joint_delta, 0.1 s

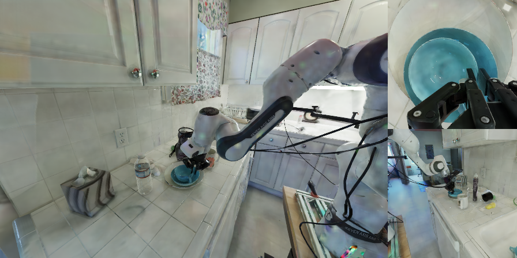R joints 9 11 -2 -127 -23 150 -87, 601 50 71, 26 -17 -95, -89 -42 -17, 14. Camera 368 539 489, 41 -85 -33, -90 -44 2

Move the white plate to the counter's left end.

R502495500499502495499504
